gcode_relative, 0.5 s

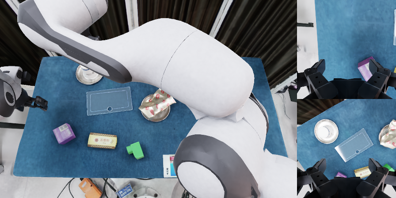R 578 194 322, 0 -1 -100, -42 -91 1, 85. L 433 438 142, 0 0 -100, 3 -100 0, 85. Camera 181 -11 876, 38 -1 -93, 1 -100 1

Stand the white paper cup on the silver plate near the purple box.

M2
